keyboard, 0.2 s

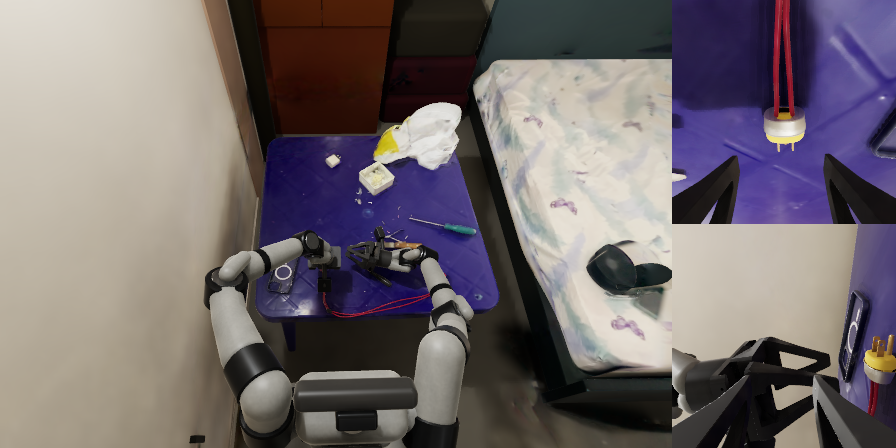R 54 1108 581, -98 -11 16, -10 99 5, 39. L -28 1142 556, -1 97 23, -100 0 -2, 53. Camera 1211, 1 85 53, 100 -1 0

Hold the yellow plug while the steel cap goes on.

esc
